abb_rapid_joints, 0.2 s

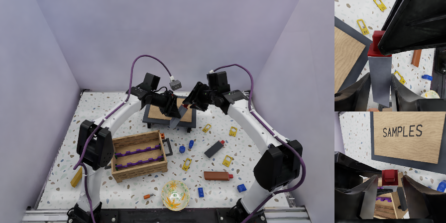R joints 18 99 93 -34 -13 42, 434 -97 250, 63 45 -63, -7 -78 -62, 42. L joints -28 122 112 -34 49 8, 404 -50 208, 6 -88 -47, -86 -28 43, 28. Camera -110 21 871, 62 -2 -78, -2 -100 2
T_ROB_R: MoveAbsJ [18.3,99.0,93.0,-34.1,-12.7,41.9], vmax, fine, tool0;
T_ROB_R: g_MoveTo 41.6;
T_ROB_L: MoveAbsJ [-28.3,122.3,111.9,-34.5,48.8,8.2], vmax, fine, tool0;
T_ROB_L: g_MoveTo 28.0;

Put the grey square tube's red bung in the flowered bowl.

T_ROB_R: MoveAbsJ [18.3,99.6,93.3,-34.0,-13.0,41.8], vmax, fine, tool0;
T_ROB_L: MoveAbsJ [-28.2,122.2,112.3,-34.8,48.8,8.4], vmax, fine, tool0;
T_ROB_L: g_MoveTo 0.0;
